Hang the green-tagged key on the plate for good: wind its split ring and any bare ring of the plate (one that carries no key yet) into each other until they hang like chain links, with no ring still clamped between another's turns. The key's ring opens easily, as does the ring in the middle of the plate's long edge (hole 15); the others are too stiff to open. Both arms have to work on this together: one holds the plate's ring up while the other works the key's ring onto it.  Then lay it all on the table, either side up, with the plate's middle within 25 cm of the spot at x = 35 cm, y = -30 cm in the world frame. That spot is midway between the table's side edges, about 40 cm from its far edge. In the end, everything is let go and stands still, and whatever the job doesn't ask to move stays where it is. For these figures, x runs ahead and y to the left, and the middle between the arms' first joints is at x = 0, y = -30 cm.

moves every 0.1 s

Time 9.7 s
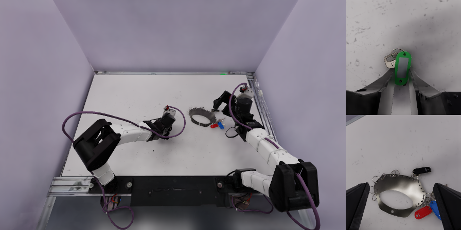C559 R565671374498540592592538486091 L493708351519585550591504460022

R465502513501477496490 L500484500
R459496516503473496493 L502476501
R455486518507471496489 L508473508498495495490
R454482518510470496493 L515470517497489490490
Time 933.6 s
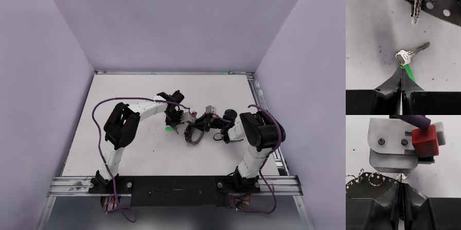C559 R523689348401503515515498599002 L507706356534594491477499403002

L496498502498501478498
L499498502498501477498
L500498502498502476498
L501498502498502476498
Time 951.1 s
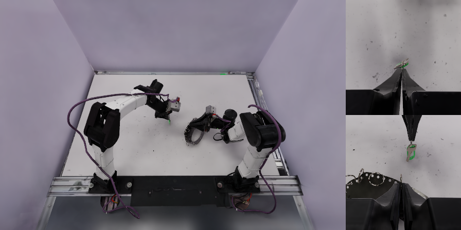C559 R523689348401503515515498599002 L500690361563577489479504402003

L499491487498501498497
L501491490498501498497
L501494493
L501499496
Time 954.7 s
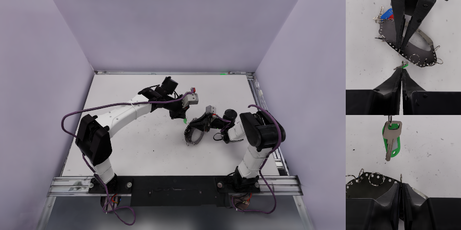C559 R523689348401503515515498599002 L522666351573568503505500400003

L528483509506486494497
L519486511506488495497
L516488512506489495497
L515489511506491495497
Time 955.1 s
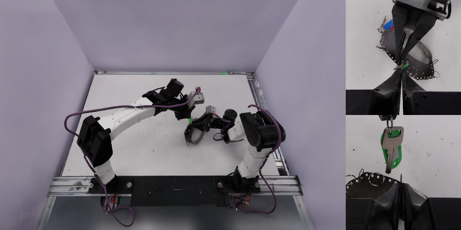C559 R523689348401503515515498599002 L527665351574567509512501401003

L515491509505492496497
L515492508505493496497
L514493508505493497497
L515494509505493496497
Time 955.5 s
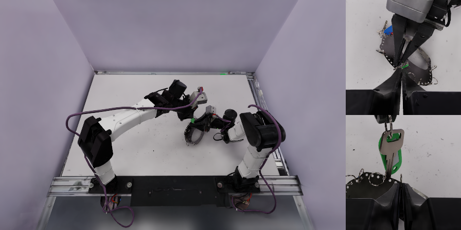C559 R523689348401503515515498599002 L530664350574566513517501401003

L515494509505493496497
L513494509505494497497
L510494510504495497497
L507494510504495497497
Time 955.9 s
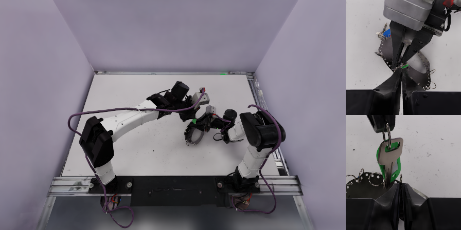C559 R523689348401503515515498599002 L532664350574566515519501402003

L506493511505496497497
L506491510505496497497
L506491510505497497497
L506492508505497497497
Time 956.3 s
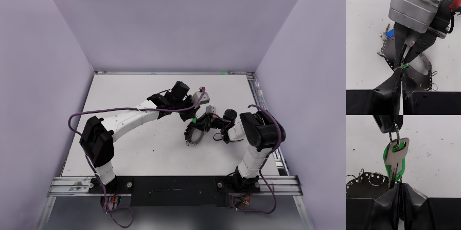C559 R523689348401503515515498599002 L532664351574565518521503402003

L505493506504498497497
L504495504502499498497
L502497502
L500500500
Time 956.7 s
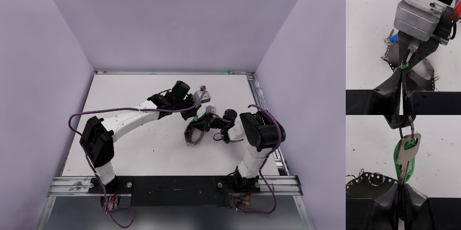C559 R523689348401503515515498599002 L533662353575563521523505403003

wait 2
L500502500498501506497
L500503500496502513497
L499506499495503519497
L494514494493504524497
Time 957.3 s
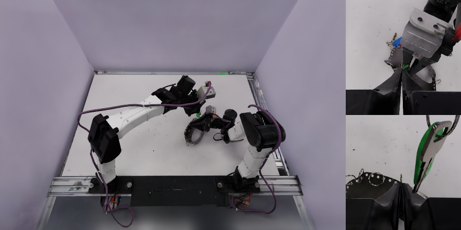C559 R523689348401503515515498599002 L537659355572567520522506403003

L487521489491505528497
L484524488490505531497
L481523488492504525497
L478521486493504519497
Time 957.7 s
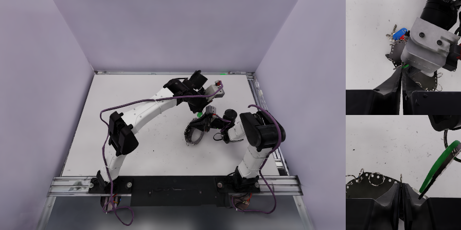C559 R523689348401503515515498599002 L539662356559579515519505402003

L476519484494503514497
L482511489496502509497
L487507492498502507497
L489506493498502505497
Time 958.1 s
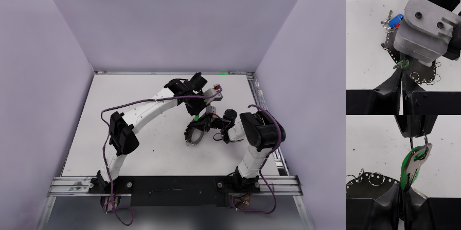C559 R523689348401503515515498599002 L536664354553584512518503402003

L491505494498502504497
L494503496499502503497
L496502497
L498500499
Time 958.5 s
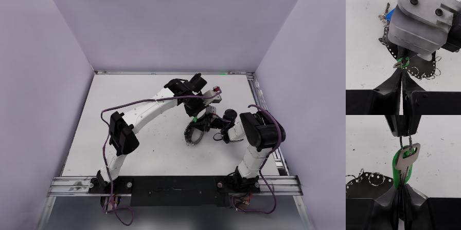C559 R523689348401503515515498599002 L534666353550586510516503401003

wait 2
L501499501
L502499501
L502499501
L502499501
L501499501
hold
L502499501
L491499503500503496497
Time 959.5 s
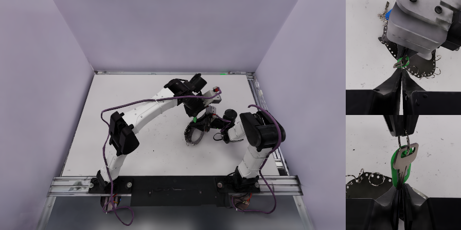C559 R523689348401503515515498599002 L534666352550586510515502401003

L481499504501506494497
L473499504501510492497
L468493506502511490497
L471485509504513487497
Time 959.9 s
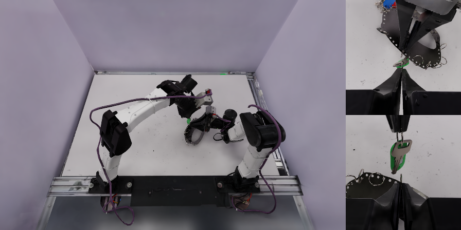C559 R523689348401503515515498599002 L525669353552585505510500400003

L473484507504514486497
L481495504505517488497
L487507501506519490497
L492517499507520492497
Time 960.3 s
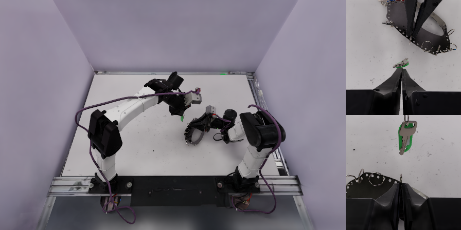C559 R523689348401503515515498599002 L517670355558581501497503400003

L494521498508521493497
L493518501509520493497
L493515503510520492497
L492515503510520492497
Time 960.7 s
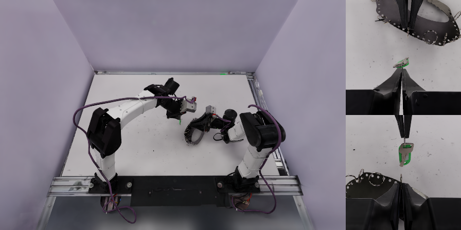C559 R523689348401503515515498599002 L514680355560580495480509402003

L492517502510520492497
L500517500508515493497
L508515498505510494497
L511509498503506495497
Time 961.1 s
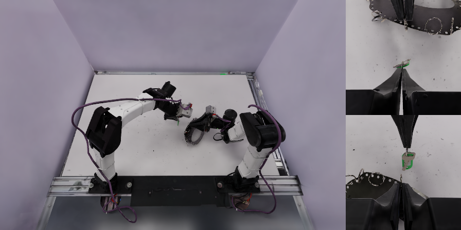C559 R523689348401503515515498599002 L513685356561579494470517406003

L513510497501504496497
L511514495499503497497
L511518492497503498497
L510520491496503499497
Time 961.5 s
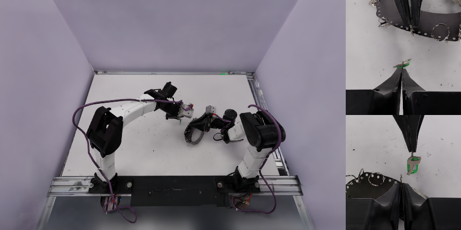C559 R523689348401503515515498599002 L515686357563577496469521408003

L508518491495502499497
L507514491495502499497
L507510490495501499497
L508508488495501500497
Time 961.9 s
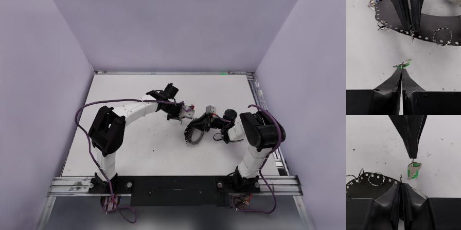C559 R523689348401503515515498599002 L517687357564577496468522408003

L509507488495501500497
L507508489495501500497
L505507492495500500497
L503507495496499500497
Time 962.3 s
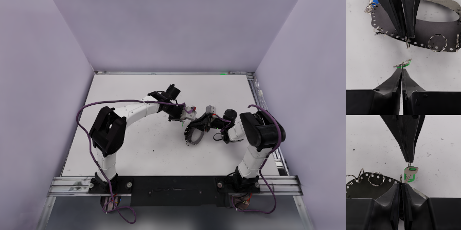C559 R523689348401503515515498599002 L518688355564577495467521408003

L502506495496499500497
L502506495496500500497
L502507495496500500497
L502506495496500500497
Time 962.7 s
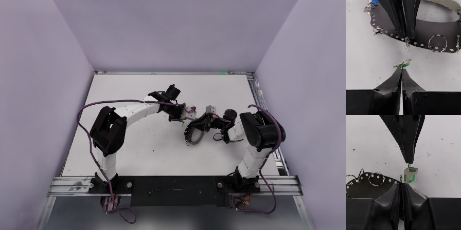C559 R523689348401503515515498599002 L519689355563577494467520408003

L502504496497500499497
L502501496
L501500497
L500500498
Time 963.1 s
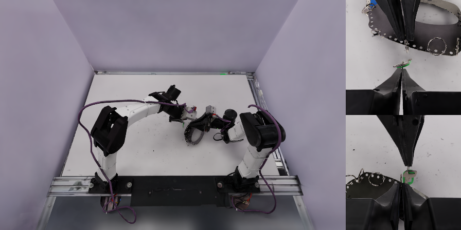C559 R523689348401503515515498599002 L519689355564577493468519407003

L499501498
L499501498
hold
hold
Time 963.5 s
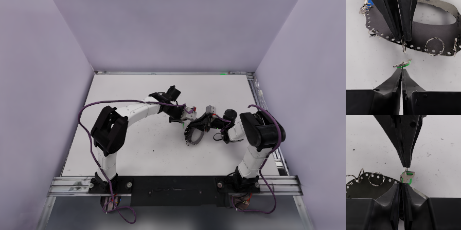C559 R523689348401503515515498599002 L519690354564576492467518407003

hold
L500498501
L500498501
L500498501
L501498500
L502497499
L503497498
L504497497
L504496497
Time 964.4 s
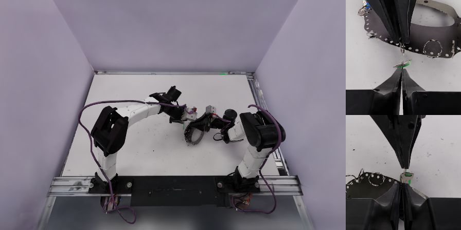C559 R523689348401503515515498599002 L520690353564576491467517407003

L504496498
L502496499
L501496501
L500496502
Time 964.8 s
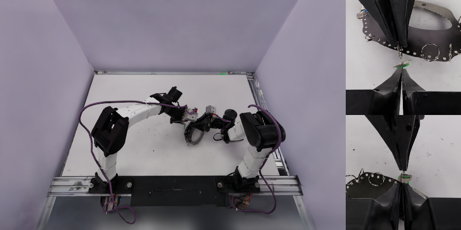C559 R523689348401503515515498599002 L521690352564576491467517407003

L500496502
L500496502
L500496502
L500496502
L500496502
L500496502
L500497502
L500496502
L500496502
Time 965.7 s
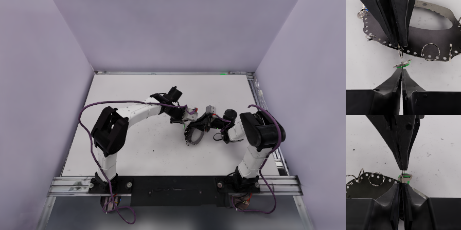C559 R523689348401503515515498599002 L521689352564576492467517407003

L500497501
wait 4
R499500501
R498500501
R498500501
R498500501
hold
hold
hold
R499500502
hold
hold
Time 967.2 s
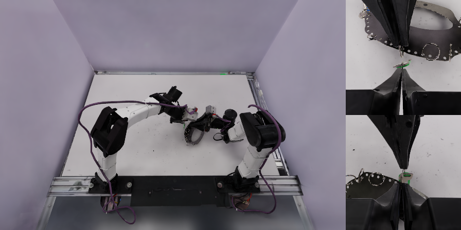C559 R523689348401503516515498599002 L520689353564576492467518407003

hold
hold
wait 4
R499501499
R497501499
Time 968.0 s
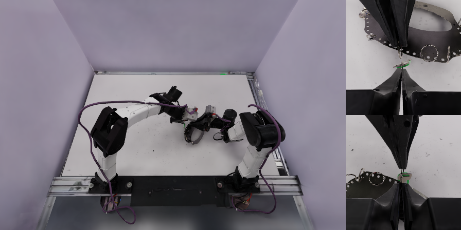C559 R523689349401503516516498599002 L521689353564576492467518407003

R497501499
hold
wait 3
R500499500
R499499500
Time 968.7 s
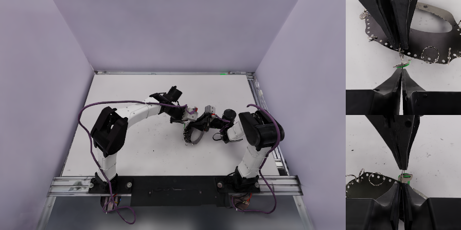C559 R522690349401503516516498599002 L521689353564576492467518407003

hold
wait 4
R499499501
hold
hold
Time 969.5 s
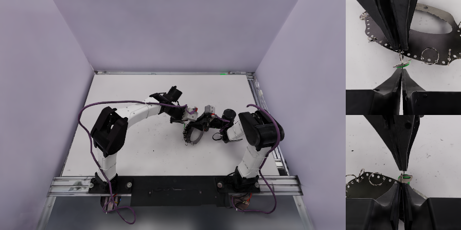C559 R522689349401502516516497599002 L520689353564576493467518407003

hold
hold
hold
R499500501
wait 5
R499502500
R499502501
R499502501
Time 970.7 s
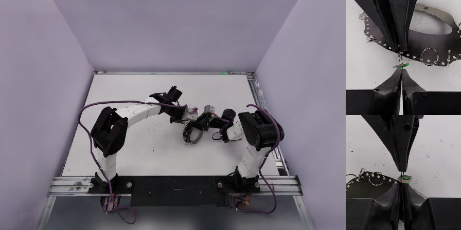C559 R522689349401502516516497599002 L520689353564577493468518407003

R499502501
R500503499
R501503498
R501503498
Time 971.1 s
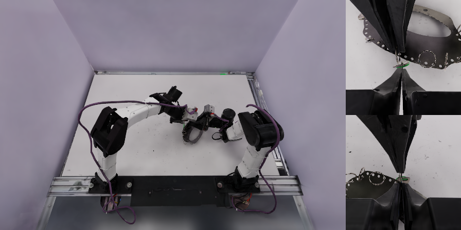C559 R521689350401502516516497599002 L520689353564577493468518407003

R501503498
R501502498
R501501498
hold
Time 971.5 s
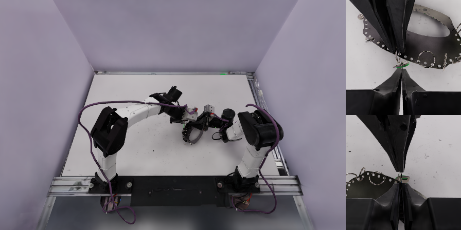C559 R521690350401503517517497599002 L520689353564577492467518407003

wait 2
R501500498
R502500496
R502500496
R501501496
R500501495
R500500495
R501500495
R501500496
R501500496
R500500496
R500500497
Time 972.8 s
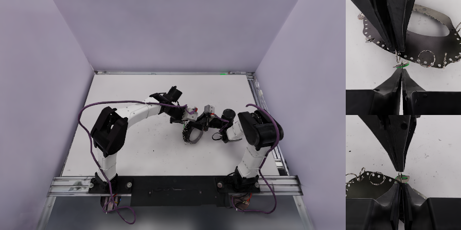C559 R522690350401503517517497599002 L520689352564577492467517407003

R500500497
R500500497
R500500498
hold
